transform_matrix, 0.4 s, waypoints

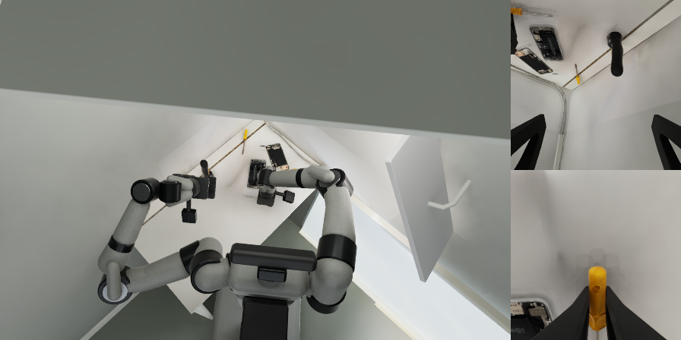R 365 14 32, 9 -4 -100, -99 11 -9, 13. L 274 247 319, 54 -4 -84, 1 100 -4, 89. Camera -149 34 1245, 47 3 -88, 10 -99 2
right matrix: -0.117 -0.989 0.086 0.365 -0.993 0.113 -0.044 0.014 0.034 -0.091 -0.995 0.032; gripper: 0.013
left matrix: -0.840 0.007 0.543 0.274 -0.018 0.999 -0.041 0.247 -0.542 -0.044 -0.839 0.319; gripper: 0.089

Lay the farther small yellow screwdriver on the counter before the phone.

right matrix: -0.105 -0.991 0.080 0.362 -0.994 0.103 -0.036 0.017 0.028 -0.083 -0.996 0.030; gripper: 0.000
